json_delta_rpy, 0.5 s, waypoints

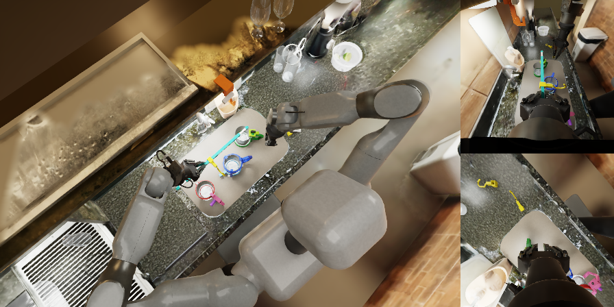R 343 -242 135, 11 4 -99, -78 62 -6, 22. L 411 49 217, 6 -64 -77, -100 -9 0, 12. Camera 132 133 1272, 23 -18 -96, -62 -79 0

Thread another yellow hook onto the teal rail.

{"right": {"position": {"x": -2.8, "y": -34.1, "z": -10.7}, "rotation": {"roll": -2.8, "pitch": 1.3, "yaw": 4.3}, "grip": 0.25}, "left": {"position": {"x": -0.1, "y": 0.1, "z": -0.1}, "rotation": {"roll": 0.0, "pitch": -0.1, "yaw": 0.1}, "grip": 0.00}}
